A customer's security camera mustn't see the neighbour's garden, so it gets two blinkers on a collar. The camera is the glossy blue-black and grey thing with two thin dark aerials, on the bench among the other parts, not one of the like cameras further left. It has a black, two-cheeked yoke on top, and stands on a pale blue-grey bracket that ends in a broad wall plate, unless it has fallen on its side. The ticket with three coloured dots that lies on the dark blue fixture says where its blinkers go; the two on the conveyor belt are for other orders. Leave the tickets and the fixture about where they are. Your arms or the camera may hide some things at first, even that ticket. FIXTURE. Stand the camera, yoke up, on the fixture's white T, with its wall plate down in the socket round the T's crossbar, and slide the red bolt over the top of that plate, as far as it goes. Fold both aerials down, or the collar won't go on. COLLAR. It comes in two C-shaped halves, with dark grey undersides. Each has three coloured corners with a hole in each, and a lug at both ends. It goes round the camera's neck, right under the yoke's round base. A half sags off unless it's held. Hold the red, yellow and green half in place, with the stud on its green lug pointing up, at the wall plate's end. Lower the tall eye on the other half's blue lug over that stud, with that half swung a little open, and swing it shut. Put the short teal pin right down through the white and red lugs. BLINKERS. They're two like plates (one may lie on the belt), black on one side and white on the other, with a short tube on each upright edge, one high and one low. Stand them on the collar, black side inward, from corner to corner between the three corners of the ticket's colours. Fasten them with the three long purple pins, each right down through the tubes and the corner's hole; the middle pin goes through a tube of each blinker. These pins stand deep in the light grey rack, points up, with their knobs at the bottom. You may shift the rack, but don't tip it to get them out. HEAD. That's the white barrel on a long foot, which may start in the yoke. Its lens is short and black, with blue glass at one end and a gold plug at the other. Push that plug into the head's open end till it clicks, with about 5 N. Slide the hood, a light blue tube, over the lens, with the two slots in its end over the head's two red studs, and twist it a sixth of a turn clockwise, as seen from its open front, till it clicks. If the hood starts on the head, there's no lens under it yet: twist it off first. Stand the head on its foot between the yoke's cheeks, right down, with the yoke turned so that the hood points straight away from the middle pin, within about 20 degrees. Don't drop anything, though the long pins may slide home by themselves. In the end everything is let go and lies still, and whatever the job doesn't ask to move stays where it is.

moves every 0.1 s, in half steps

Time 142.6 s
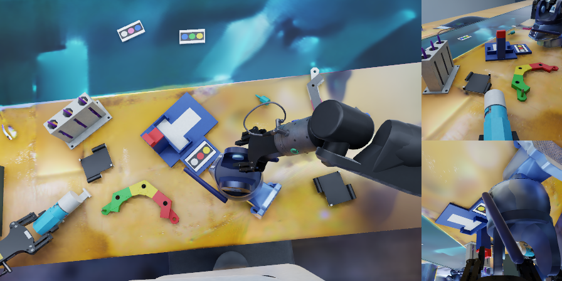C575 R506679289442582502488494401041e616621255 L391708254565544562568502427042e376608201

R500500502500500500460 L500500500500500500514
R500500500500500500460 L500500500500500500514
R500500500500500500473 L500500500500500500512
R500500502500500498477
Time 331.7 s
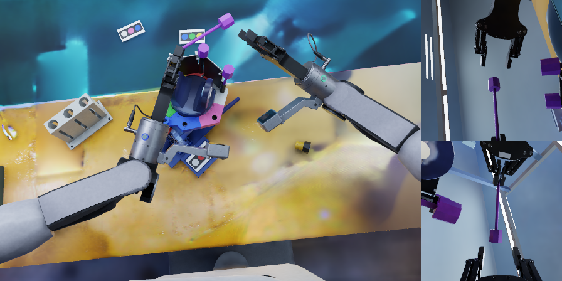C575 R510646342420454538524417449042e603636261 L480643334533475591483593532005e391634238

hold
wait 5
R484492510500494502500
R469486518500492502500
R471480520502494502500
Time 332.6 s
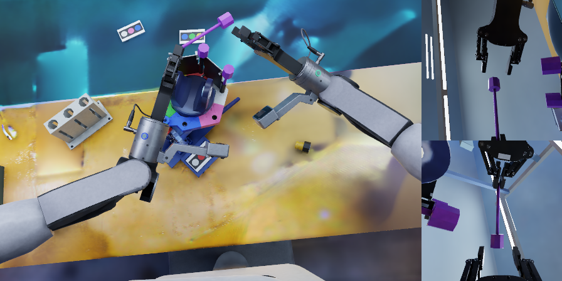C575 R506645344419453535526417451042e600637263 L480643334532475591483593532005e391633238

R475484517
R480486513502496500500
R482488510
R488490510
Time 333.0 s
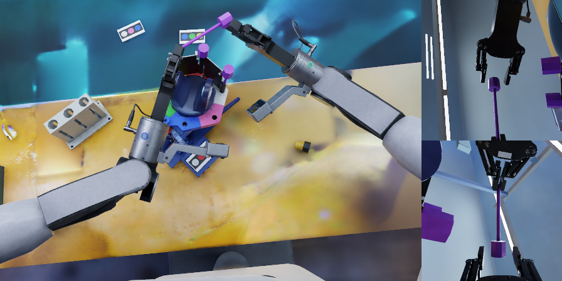C575 R502643346418453532528418451042e597637266 L480643334532475591483593532005e391633238

R489492508e492510499
R489490506e492510499
R491492507
R489494505
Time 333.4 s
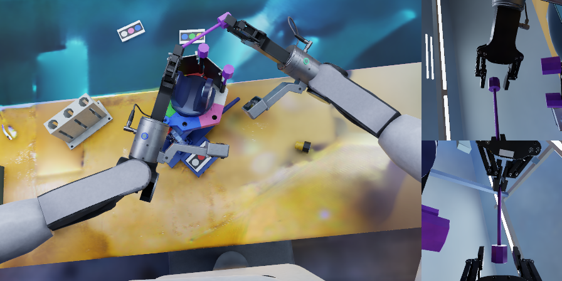C575 R499642347418453532528417451042e596639266 L480643334532475591483593532005e391633238

R493494503
R499494504
R502496502
R502498502
R502498502
R502498502
R502498502
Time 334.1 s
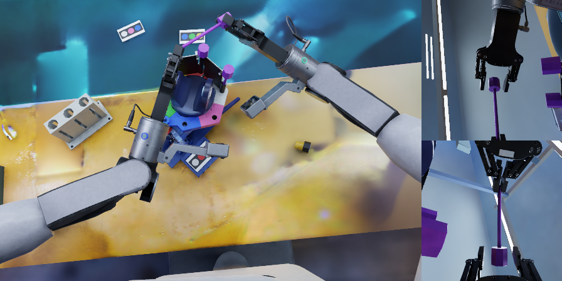C575 R499641347418453532528418451042e595639267 L480643334532475591483593532005e391633238

R502498502500500500460
R502498500500500500460
R500500500500500500471
R500500500500500500478
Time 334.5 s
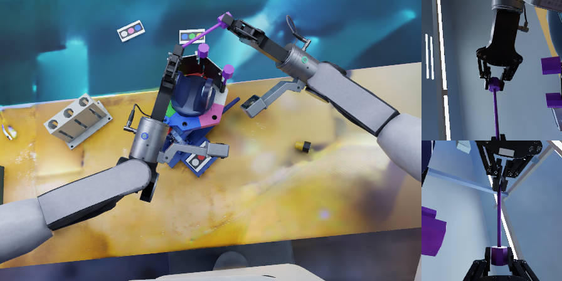C575 R499641347418453532528418451023e595638267 L480642334532474591483593532005e391633238

R500500500500500500478
R500500500500500500478
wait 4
L500500500500500500514
L500500500500500500514
L500500500500500500511
hold
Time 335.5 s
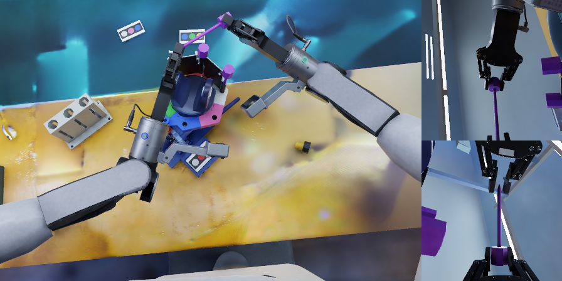C575 R499641347418453532528418451023e595638267 L480642334532474591483593532017e391633238

hold
hold
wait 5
R506496517 L492508473500500500540
R511490536 L482516445498500500540
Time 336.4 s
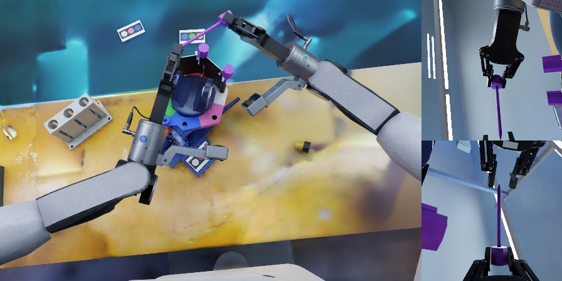C575 R500641349418453532528417451023e595638268 L478642331532474591483593533039e390633237

R496488526508502487490 L467536465482494495534
R481490507516502474490 L456542498471488490515
R474492496517500468490 L453534518469484488506
R475494494517502466490 L452532523467484489500
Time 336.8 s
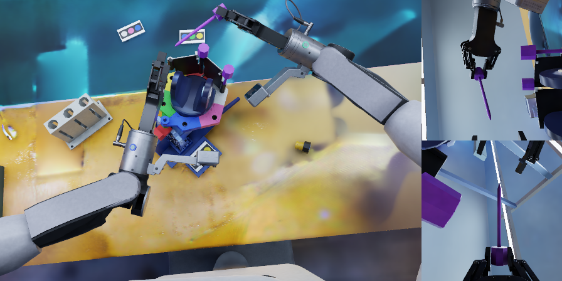C575 R496640351410467530511419443023e596633270 L469651331522491597487598512063e387632232

R473492492519502466490 L452530521467484489500
R473492490519502468490 L453526519469484488500e492496483
R473490490519502468490 L454526514469484488500e493498481
R473492490519500468490 L453532505467484487500
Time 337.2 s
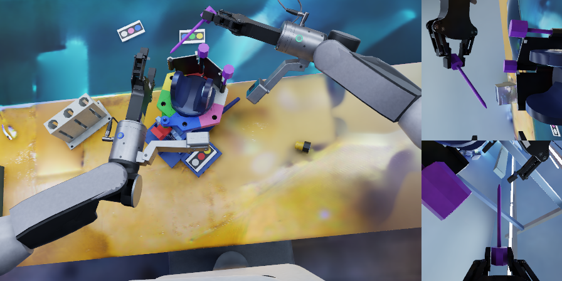C575 R490640350405486528491426433023e600627270 L459658335511514598496599486064e385630229

R473490490519500468490 L452530499467484489500
R473492490519502468490 L452528495467484489500
R471490490519502468490 L453524491469484490500
R471492490519500466490 L453524487471484490500
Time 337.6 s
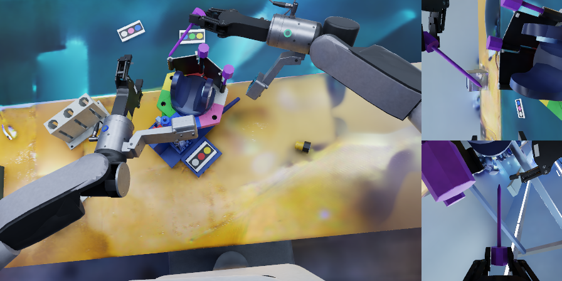C575 R484640348405506529473440424023e602620272 L450665333502538593507592462064e383627227

R471490490519500466490 L452524481469484488500
R471490490519500468490 L451526477469484488500
R471490488519500468490 L450524471469484490500
R467492487519500468490 L451526465469484490500
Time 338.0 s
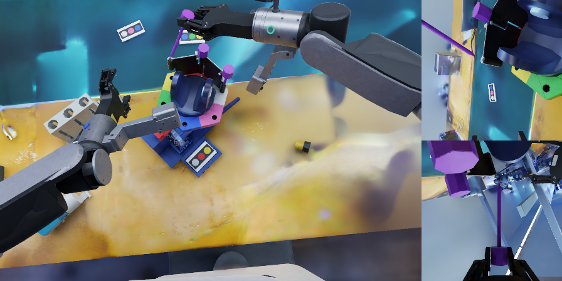C575 R480640347408523532461457419023e601615274 L441672328496557582519581444064e381623224

R467490487519500468490 L451524461471484490500
R467492487517500468490 L450526456469484490500
R477490491511500481490e484492512 L467514473480490495500
R477492491510498483490e484494512 L470510471484492496500
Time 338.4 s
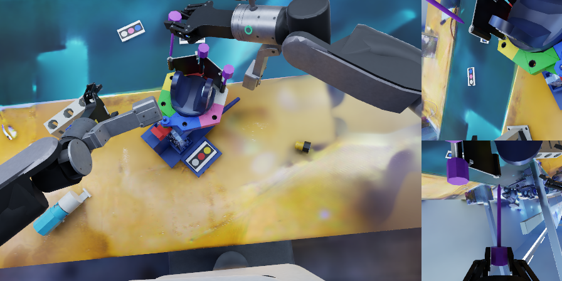C575 R475639346415539537452476415023e598610278 L432677320493574567531565431064e379618220

R477500493514500476490 L464522454477488493500
R477494489511500481490 L465518463480490495500
R485492492505498493490 L469518459481490493500
R496498497 L465522448477488491500
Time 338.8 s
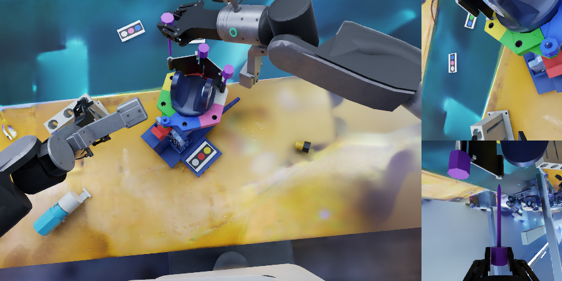C575 R472639345420545539450486414023e595608280 L426681311493584554540552425064e377613216

L464520452480490495500
L465522450479490495500
L464524440477488493500
L461520446479488493500
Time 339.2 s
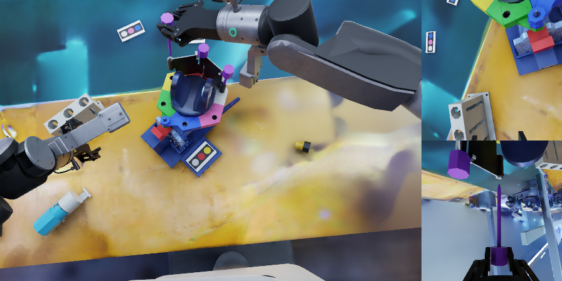C575 R472639345420545539451486414023e595608280 L419686300495592540549537421064e376608210

L466522443479490495500
L464522438479490495500
L465524434477490493500
L474516458486492496500
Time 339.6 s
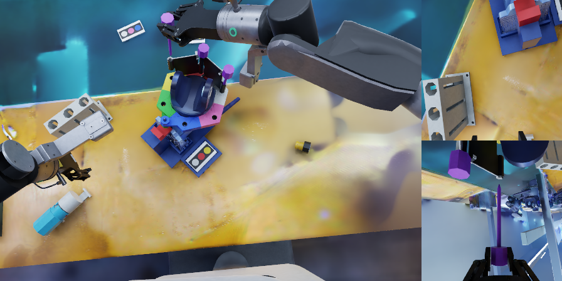C575 R472639345420545539450486414023e595608280 L413689289497596526555523420064e376602205

L476516456486492496500
L474520440480492495500
L467522433479490495500
L477516452486492496500
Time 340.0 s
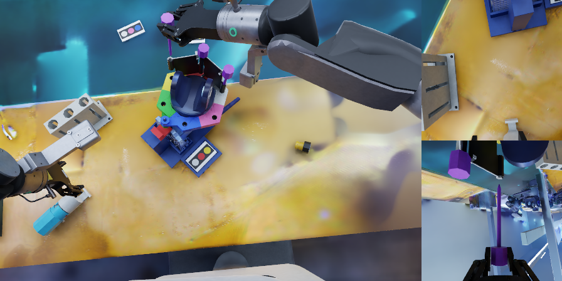C575 R472639345420545539450486414023e595608280 L409692280499599516560513421064e376598201

L480514459488494498500
L483514461488494496500
L483514463488494496500
L484512467490496499500
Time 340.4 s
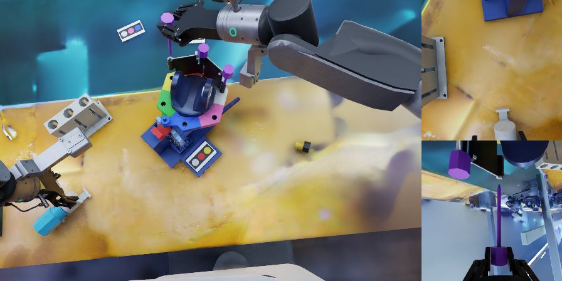C575 R472639345420545539450486414023e595608280 L405694272501600508564505423064e376595198

L490510474492498499500
L491508478492498497500
L491506480494498497500
L490506482494496499500
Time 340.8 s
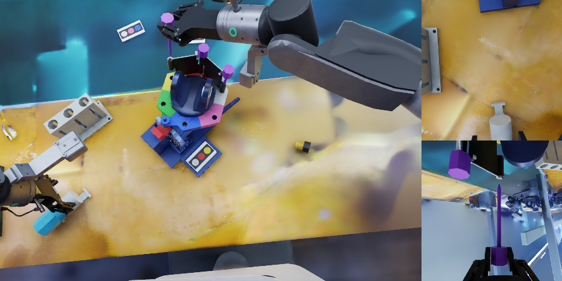C575 R472639345420545539450486414023e595608280 L403695269503600504565501424064e377593197

L493508481494496499500
L495508481
L496506485496498499500
L497504490
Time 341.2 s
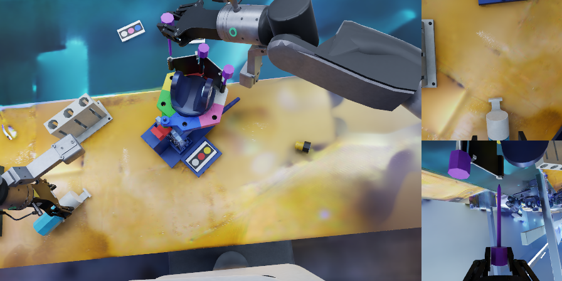C575 R472639345420545539450486414023e595608280 L402696266503600502566499425064e377593197

L501502494
L501502496
L501502496
L501502496
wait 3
R500508498 L500524498
R500516498500500502490 L500548498
R499520496 L503552496
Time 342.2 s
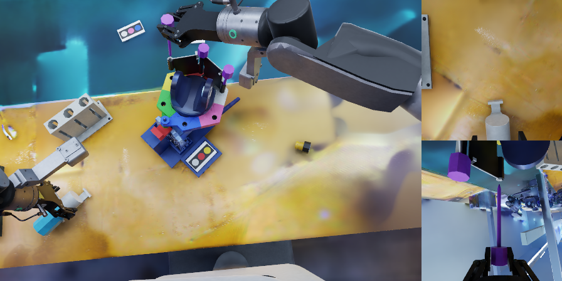C575 R471640345419545539451486414023e595609280 L402702266503600501566499425064e376595199

R501520496 L500544498
R499526496 L500534500
R497532495 L500528500
R497544493 L500516500
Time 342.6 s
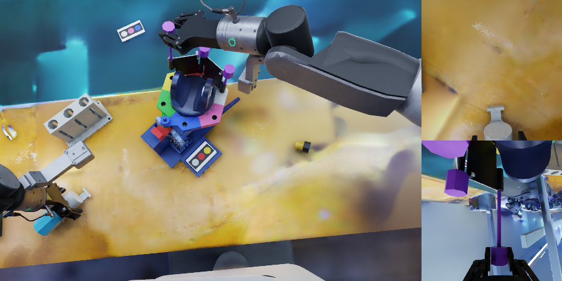C575 R471645344419544539451486414023e595611280 L402708266503600501566498425064e376598201

R497548493 L500506500
R497552492
R495550491
R497546493
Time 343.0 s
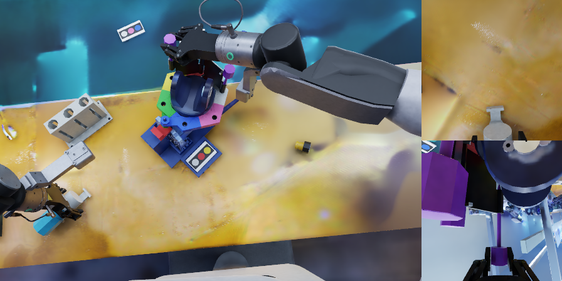C575 R470654343419544539451486414023e594614279 L402709266503600501566498425064e376598201

R499540494
R499530496
R498524498
R498522498
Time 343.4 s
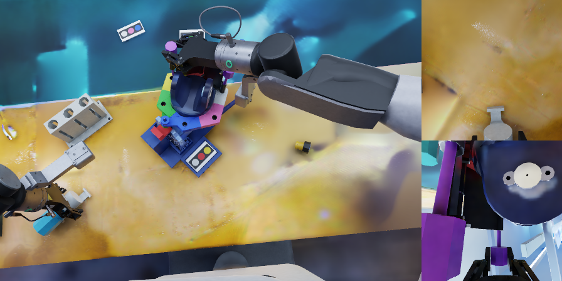C575 R470660342419545539451486414023e593617279 L402709266503600501566499425064e376598201

R498522498
R498516498
R498514498
R500518498
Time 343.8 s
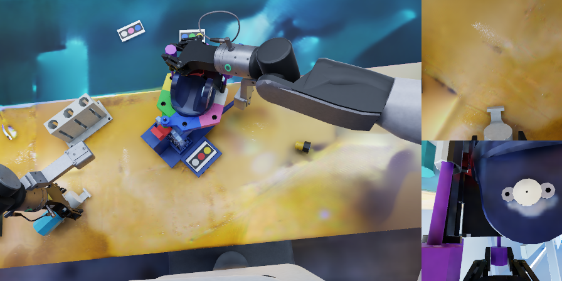C575 R469662342419544539451486414023e593618279 L402709266503600501566499425064e376598201

R500520498
R500520498
R502518498
R502512500
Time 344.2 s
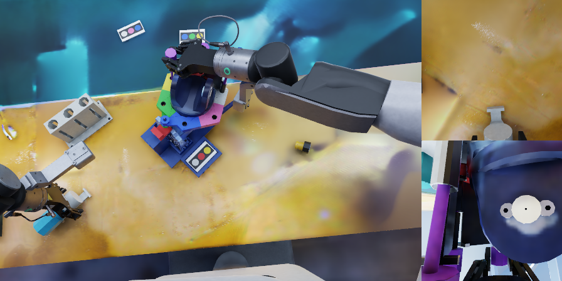C575 R469665341419544539451486414023e592619279 L402709266503600501566499425064e376598201

R502508500
R502506500
R502506500
R502506500
R502506500
R502504500
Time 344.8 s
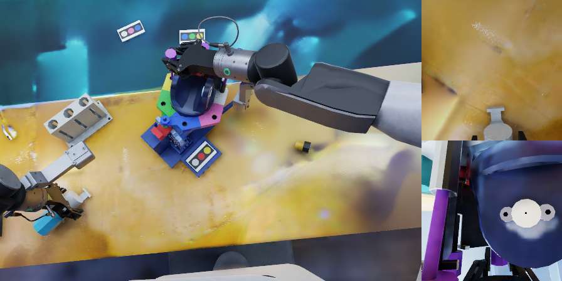C575 R469665341419544539451485414023e592619279 L402709266503600501566499425064e376598201

R502502500
R502502500
hold
R502502500500500500514 L500500500500502500460
R502502500500500500512 L500500500500502500460
R502500502500500500510 L500500498498500500460
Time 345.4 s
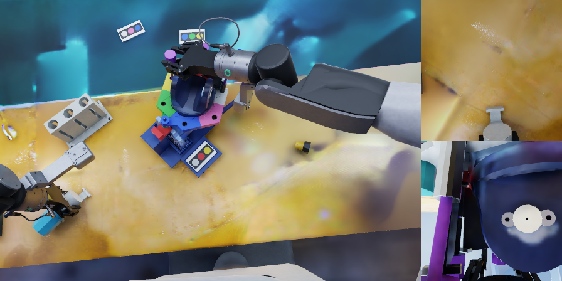C575 R469666341419545539451486414033e592619279 L402709266503600501566499425043e376598201

R498496502 L500500498500500500460
R498496500 L500500498500500500460
R498496500 L500500498500500500460
R498496500
R498496500
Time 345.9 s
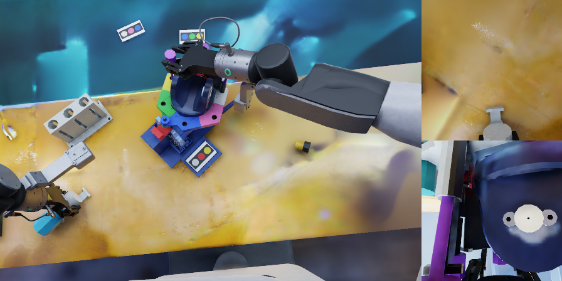C575 R469666342419545539451486414033e593619279 L402709266503600501566499425043e376598201

hold
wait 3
R518490490 L506472503
R535480481 L513442506503498496490
R541478484 L512434516507498497490
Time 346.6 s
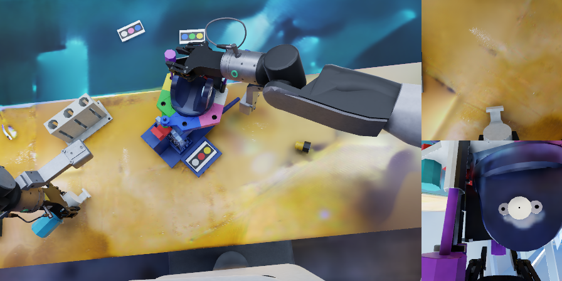C575 R473663339419545539451486414033e596618277 L404702265505600501566497425043e376596199

R530466474498502502500 L502462512
R524454459494502501500 L501488508
R517462468 L499496506
R523474483487508506500 L499496506
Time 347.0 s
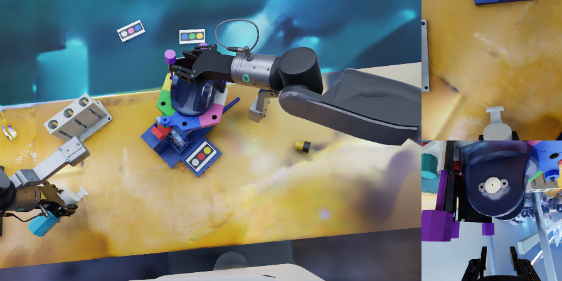C575 R477656333419545538450481416033e603615273 L404700266505600502567498425043e376594198

R534480487472514510500 L499496506
R540480488468514512500 L499496506
R540482490468514512500 L499498504
R540486490466514511500
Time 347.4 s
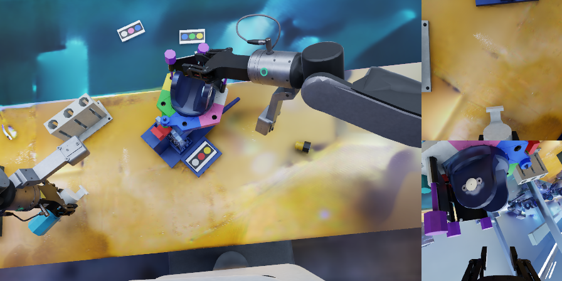C575 R484652330418547534445457428033e608613268 L404699266505600502567499425043e376594198

R542488490468514514500
R542490490468514514500
R544494488468514514500
R544494488467512516500
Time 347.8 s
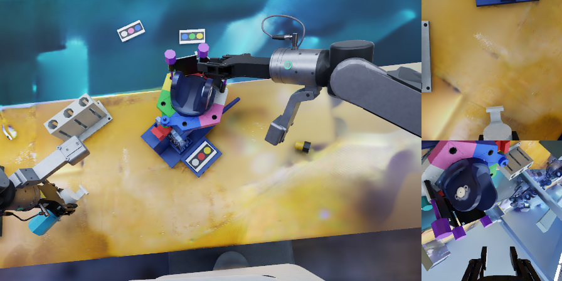C575 R492649327416545531446435447033e614612262 L404699266505600503567499425043e376594198

R544498486467512516500
R544500488469512516500
R542502486469512518500
R540504488469512520500
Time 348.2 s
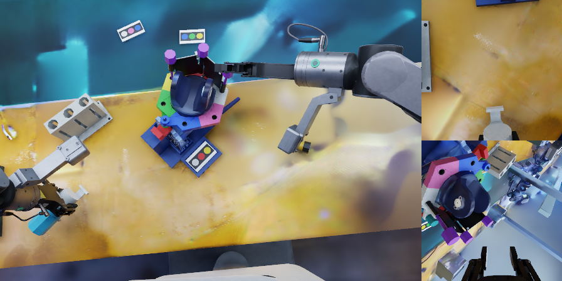C575 R500647324413540527452418468033e618611255 L404699266505600503567499425043e376594198

R538506487469510518500
R531508492474510514500 L519478507503498496490
R525508497478510513500 L540456516507496491490
R521508495480508513500 L547446523510496489490
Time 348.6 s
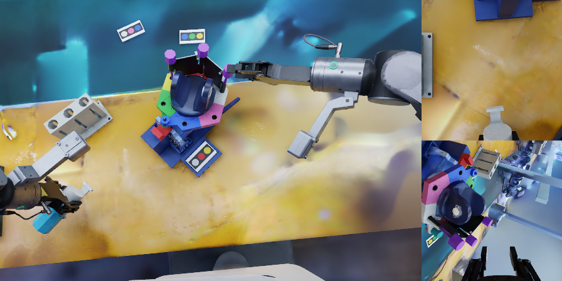C575 R504647322410534526462409486033e621610250 L410694268509599505568497427043e377593197

R516508498487504508500 L526464514507498495490
R514510498487506508500 L528464514507498495490
R514508498482508512500 L540456516507496491490
R517510496480508513500 L547446523509496491490
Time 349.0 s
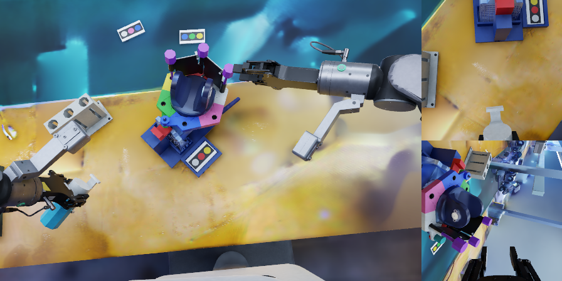C575 R507647321408529526470405498033e622610248 L417686271515598510570497429043e377592195

R512508498487504508500 L528464514507498495490
R510510497487504508500 L529466520507498495490e500492502
R510508499484508512500 L539458524507496491490
R514512498482508514500 L547454525509496491490
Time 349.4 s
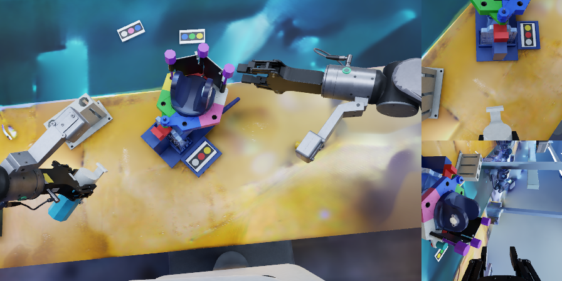C575 R508647321407524527477403507033e623610247 L423678275519597515572497431043e377591195

R510510499487506508500 L530472516505498495490
R510512499487506508500 L531470525505498493490
R510508499484506512500 L540462534507494491490
R512512498480508513500 L544454543509494491490
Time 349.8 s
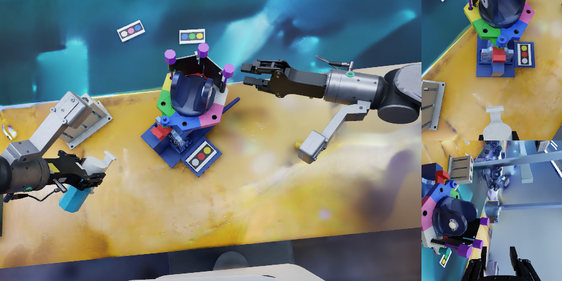C575 R509647321406519528486403518033e623611246 L431671280524595519575495434043e376594198

R510510499487506508500 L531470527507498495490
R510512497489504508500 L528472530507498493490
R510508499484506514500 L537468540505496491490
R512512498480508513500 L543462551507496491490
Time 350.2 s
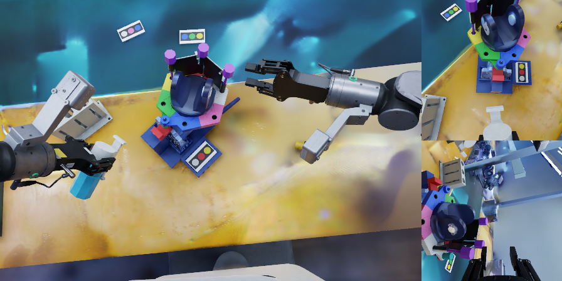C575 R511648321406513530496404528033e623611245 L438665287528593524576493436043e376600204

R508510497487504508500 L529474535505498495490
R508510497487504508500 L525476534503496494490
R510508499484508514500 L532468545503494492490
R510510497482508516500 L538460556507494493490
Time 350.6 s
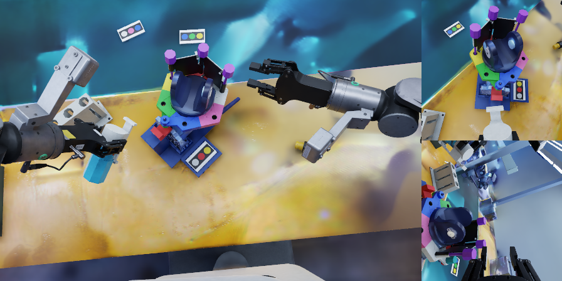C575 R512648321406507534507408539033e624612244 L446658296533590528578490439043e376602213

R508512497487504508500 L525474536505496497490
R508510497487504508500 L525478534505498495490
R510508497482506512500 L532474545503496492490
R513512496482508514500 L541468554505494491490
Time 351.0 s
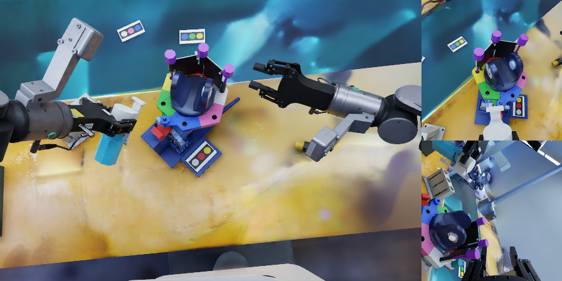C575 R514648321407503537517414548033e624612243 L452653304536588532580488441043e377603222

R508510497489504508500 L527476538505496493490
R507510495487504508500 L525480536503496494490e507484533
R508506497482506514500 L534474547501494492490e512480544
R509510495482506516500 L536468558503494490490
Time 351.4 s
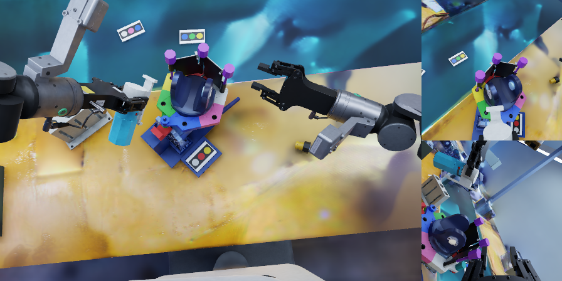C575 R515649321409498540526421556033e624612243 L458648313540585535581485444043e379601231

R507510495489504508500e501510490 L523480538503496494490
R507510495487504508500e501510490 L523486536503496494490
R508508497482506514500 L532480547501494492490
R509510495480506513500 L536474558501494490490
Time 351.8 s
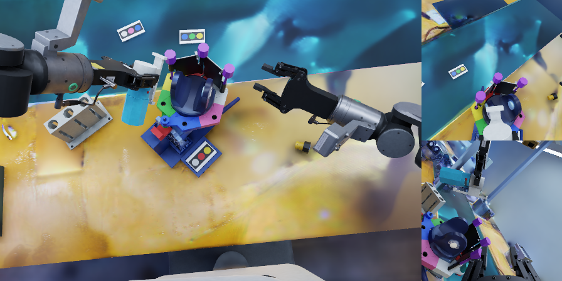C575 R517649321411495544535430563033e624614241 L464643322543582538582481446043e382600238

R505508495489504508500 L525484538503496494490e514478530
R505508493489504508500 L525486538501496494490e516476529
R507506495482506514500 L529480549501494492490
R509508495480506515500 L536474560501494490490
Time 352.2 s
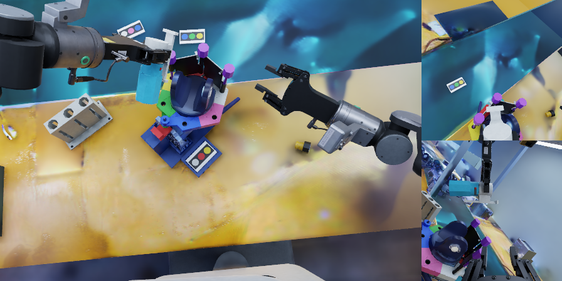C575 R518650320413491549544441568033e624614241 L470639332547579540583477449043e386597246

R507508495489504508500 L523486536501496494490
R507508495489504508500 L525484538501496494490
R509506495484506514500 L533480549499494492490
R509508495480506515500 L540476560501492490490e534482543
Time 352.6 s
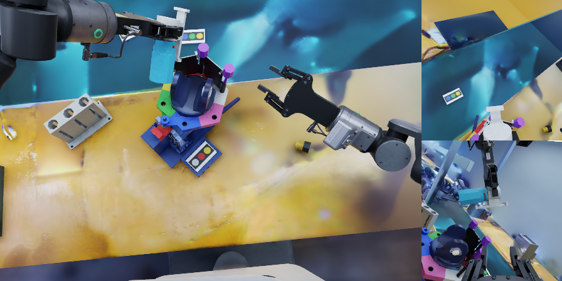C575 R520650320416489553551452571033e624614240 L476635341549576542583472452043e391596253

R505508495487504508500 L525484538501496494490e521484525
R505508495489504508500 L525488536499496494490
R510510497484506514500 L536484548497494490490
R511512495482506516500 L545482555498492488490
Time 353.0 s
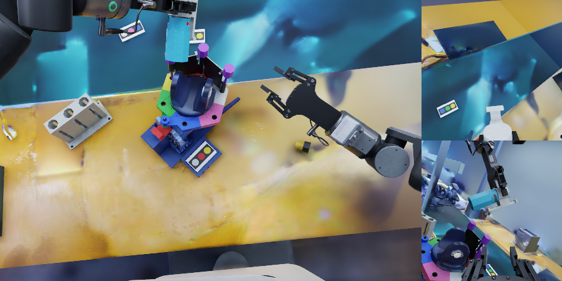C575 R522651320419487558558464573033e625615240 L483632350552573544583467456043e397594260

R507510495488504510500 L527488536499494492490
R507512495488504510500 L529490535499496492490
R512514498484506514500 L540488546498494488490
R514518498482506516500 L551486554496494485490
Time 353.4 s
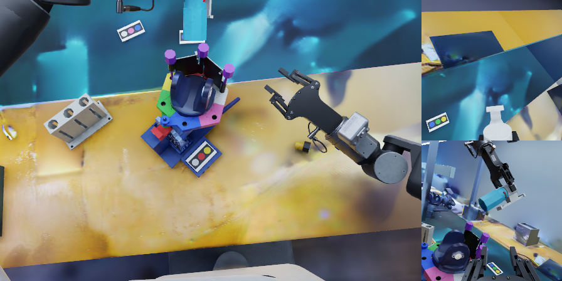C575 R524652321423485562564477573033e624615239 L490629359556570545582460459043e404594266

R508514497488504510500 L532494533497496492490
R510518497488504510500 L536502527495494491490
R520520501486508516500 L552508532494494487490
R522526499484508516500 L566512536494494485490e556536534
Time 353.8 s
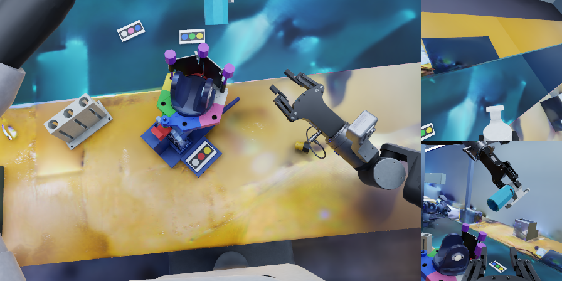C575 R527654321428483567569491572033e624617239 L499628366559566546581453464043e412595271

R512520498489504508500 L540510520495496491490e535536521
R512520500488504510500 L540524504495498491490
R522524503486508516500 L549536499495496489490
R524532501484508516500 L564548493494498489490
